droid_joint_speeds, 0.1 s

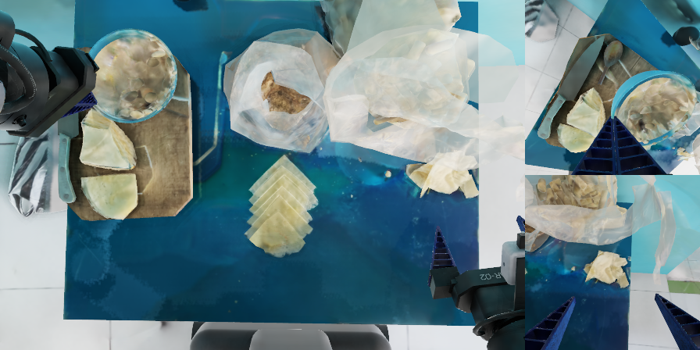R joints 37 -27 6 -141 -15 42 -83, 272 -256 86, 76 11 -64, 14 -99 -1, 103. L joints -53 61 -40 -89 78 82 18, 429 243 134, 12 -15 -98, 60 -78 19, 3. Camera 305 -2 870, 4 4 -100, 1 -100 -4

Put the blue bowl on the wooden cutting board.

[0.00, 0.00, 0.00, 0.00, 0.00, 0.00, 0.00, 0.00, 0.09, -0.07, -0.06, 0.08, -0.08, -0.14, 0.07, 1.00]
